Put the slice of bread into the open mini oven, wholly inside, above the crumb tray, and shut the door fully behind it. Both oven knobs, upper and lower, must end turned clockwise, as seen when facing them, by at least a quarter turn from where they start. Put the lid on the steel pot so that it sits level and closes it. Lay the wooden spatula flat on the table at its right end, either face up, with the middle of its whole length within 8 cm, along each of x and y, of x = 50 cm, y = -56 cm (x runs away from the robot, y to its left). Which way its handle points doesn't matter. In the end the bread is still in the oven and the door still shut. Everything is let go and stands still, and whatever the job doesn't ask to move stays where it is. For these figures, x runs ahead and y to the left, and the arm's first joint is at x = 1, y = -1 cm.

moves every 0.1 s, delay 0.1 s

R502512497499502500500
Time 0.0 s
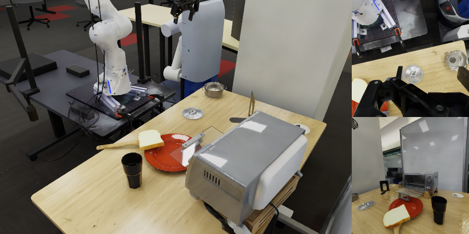C534 R506589589483596522579500561088e404518610

R504525493498504499500
R508548487496508499492
R510567482494512498492
R510579479493514499489
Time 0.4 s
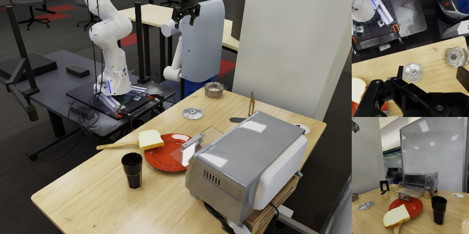C534 R508599586487597521582499557079e405518609

R509584477493515499500
R509583476492515499491
R509582475492515498500
R510581475492515498492
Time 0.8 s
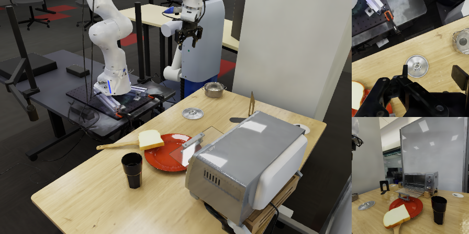C534 R512624580492598516589500545069e412517607

R510581475492515499500
R511582475492515499491
R512582476492515499495
R513583476493515499491
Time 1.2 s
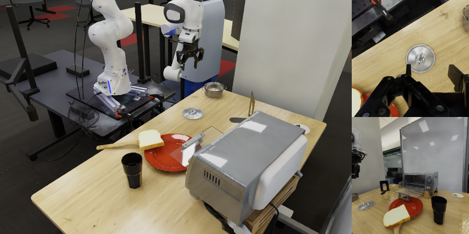C534 R515648573497600508595500532059e425517599

R514584477494515499495
R514576480495514499492
R513569483496512499500
R512553487498510499500
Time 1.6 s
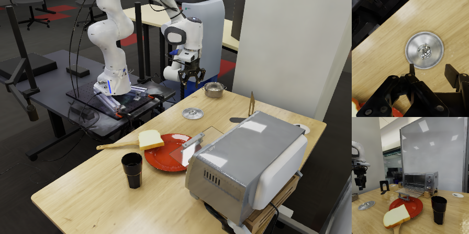C534 R517671566499600501598501520051e441520586

R512540489499508499500
R512523491499506499500
R510511494499504500500
R509503497
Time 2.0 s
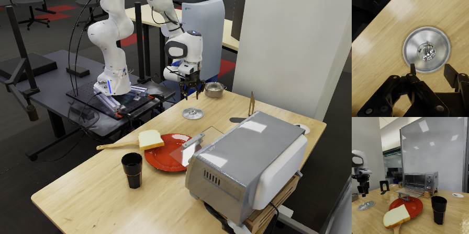C534 R519681564500600501599500514051e451525578

R507499497
R505498497
R504498497
R502499497
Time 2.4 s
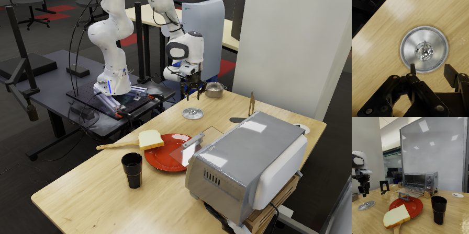C534 R520681564501600501599499513051e452526577

R501500498
hold
hold
hold
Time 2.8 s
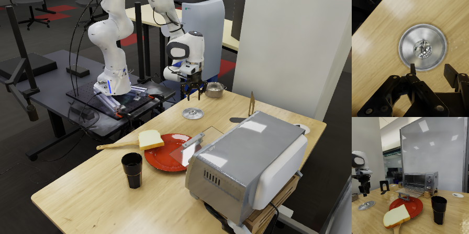C534 R521681563501600500599499512051e452526577

hold
hold
hold
hold
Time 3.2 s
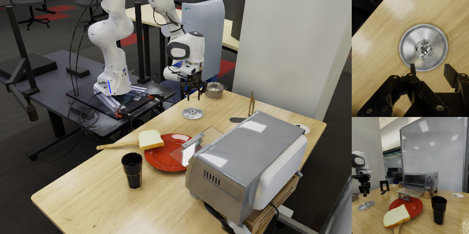C534 R521681564500600500599500512051e452526577

hold
R500507502500499500492
R500514503500499500492
R499527506500500500482
R501539508500500499488
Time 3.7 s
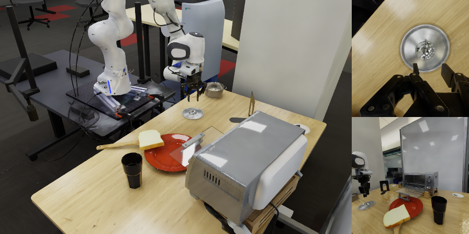C534 R519684564498600499599502513040e455527576

R503543508501500498485
R504544508501500498494
R505536505501501498495
R506528503
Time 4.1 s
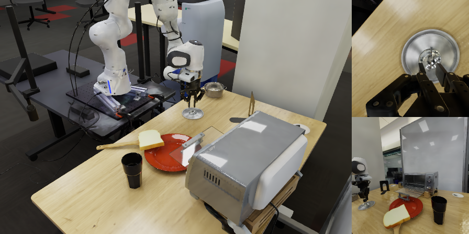C534 R518695566497600499599503513025e462533574

R507519502501501497500
R507513501501500496500
R506509501500500496500
R505507501500500497500
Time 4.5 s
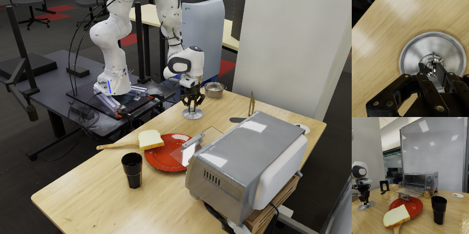C534 R519700566497600500599503513025e467537573

R505505502500500497500
R505503502501500497500
R505501502501500497500
R505500501501500497500
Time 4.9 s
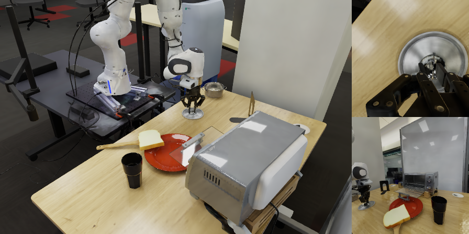C534 R519702566497600499599503513025e469538573

R504500501501500497500
R504500502501500497500
R503500502
hold
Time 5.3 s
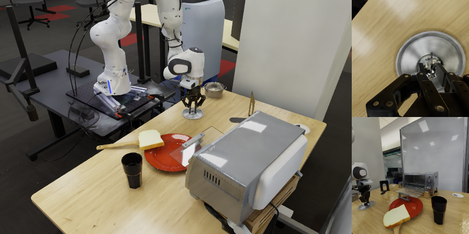C534 R520702566498600500599502513025e469538572

hold
hold
R498499501
R498499501
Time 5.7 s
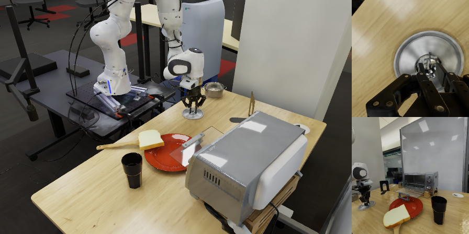C534 R520702566499600500599501513025e469538572

R498499502
R498499501
R498499501
hold
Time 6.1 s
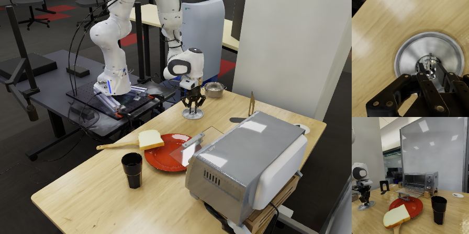C534 R520702567499600500599501513025e469538572

hold
hold
hold
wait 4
R499499499500501500475
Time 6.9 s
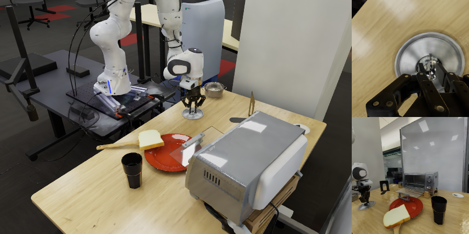C534 R520702567499600500599500513025e469538572

R500499499500501500475
R500499499500501500478
R501499500499500500488
hold
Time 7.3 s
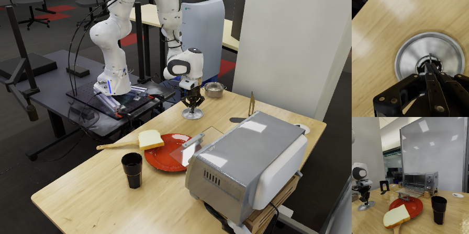C534 R520702566499600500599501513003e469538572

hold
hold
hold
hold
hold
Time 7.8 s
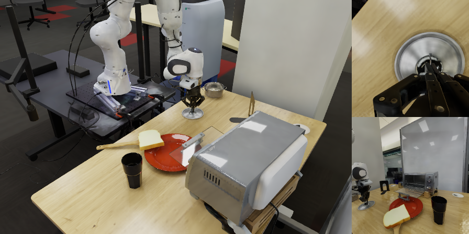C534 R520702567499600500599501514003e469538572

hold
R500491500
R500483500
R502469503
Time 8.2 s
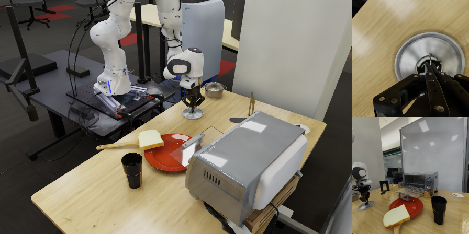C534 R520701566500600499599500514003e467537573

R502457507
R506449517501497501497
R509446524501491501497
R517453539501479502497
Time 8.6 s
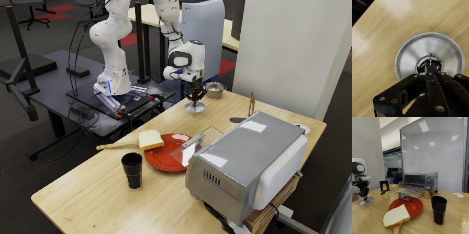C534 R524689570502600499599498515000e461531577

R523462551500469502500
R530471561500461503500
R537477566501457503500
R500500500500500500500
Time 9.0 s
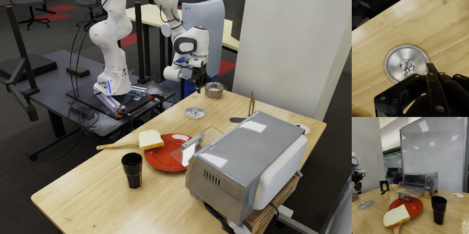C534 R531678587502600499588499547000e455526583

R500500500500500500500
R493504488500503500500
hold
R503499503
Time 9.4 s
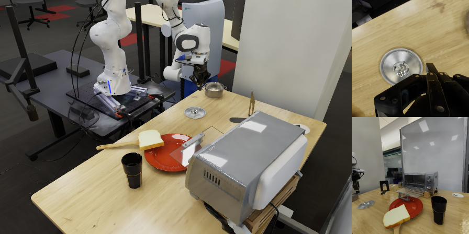C534 R530678587501600498589500546000e455526584

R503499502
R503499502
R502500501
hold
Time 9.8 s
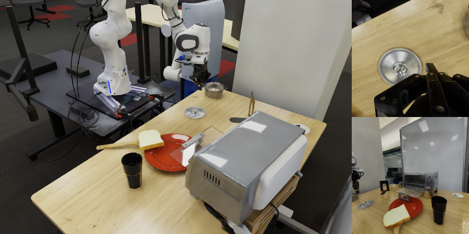C534 R531678587502600498588499547000e455526584

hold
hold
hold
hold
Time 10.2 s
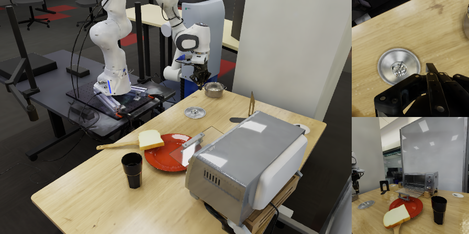C534 R531678587502600499588499548000e455526584

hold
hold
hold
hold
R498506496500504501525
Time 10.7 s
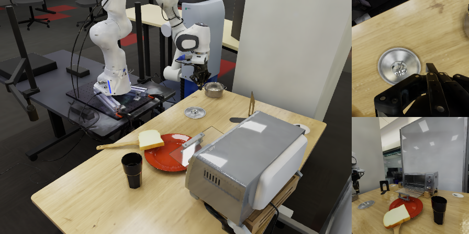C534 R531678587502600499588499548000e455526584

R496511490501507501525
R493522479501513501522
R491531471501518501512
R489539466502521501500
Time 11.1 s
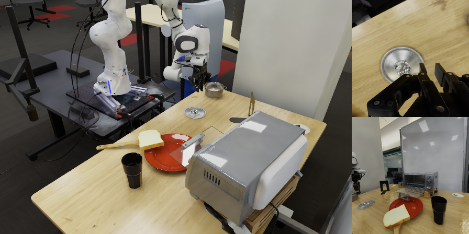C534 R529680582502600499591499541025e456527582

R488542465502522501500
R490542469502521501500
R492541472501519501500
R497536482501514501500
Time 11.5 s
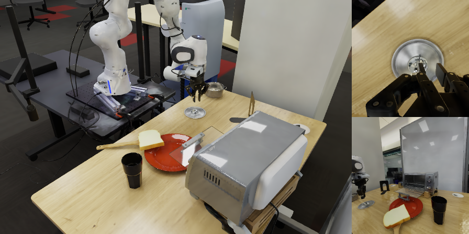C534 R524691572501600501597499523025e462532576

R502531490500509501500
R506525496500506501500
R508520499499504501500
R508516499499503500500
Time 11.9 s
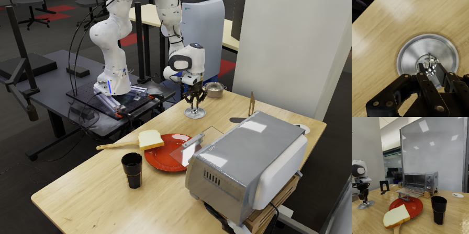C534 R523698570501600502598499517025e466536573

R507514498499503500500
R506511497499503501500
R506509497498503501500
R506507497498503501500
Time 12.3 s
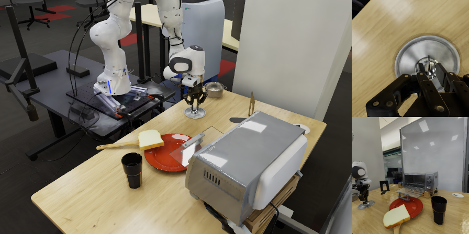C534 R523700570501600502599499517025e468537573

R506506497498503501500
R505506498499503501500
R505506497
R504506497
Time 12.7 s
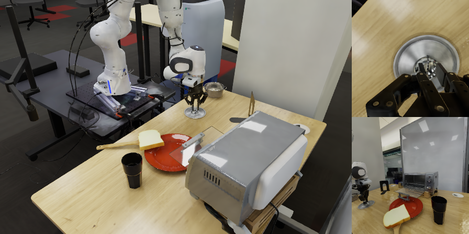C534 R524700570501600501599499516025e469538573

R502505498
R501503499
hold
hold
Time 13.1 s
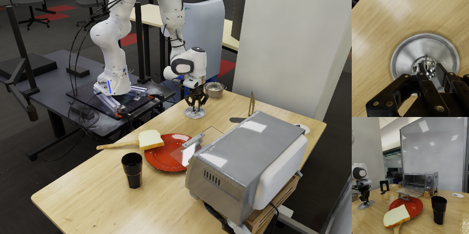C534 R525702570501600501599499514025e470539573

R498498500
R498498500
R498498500
R498498500
R498498500
R499498500
R499498500
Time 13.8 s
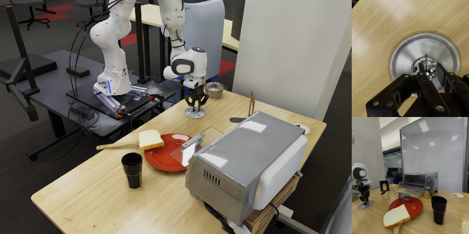C534 R525702570500600501599500514025e470539573

R499498500
R499498500
R499498500
R500498500
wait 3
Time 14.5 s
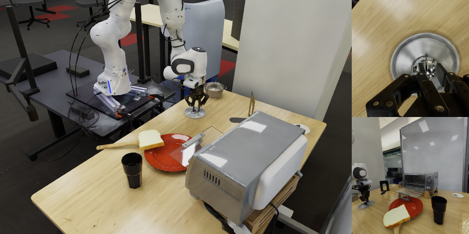C534 R525701569500600501599500514025e470539573

hold
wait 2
R499500501500500500475
R499500501500499500475
R499500501500500500478
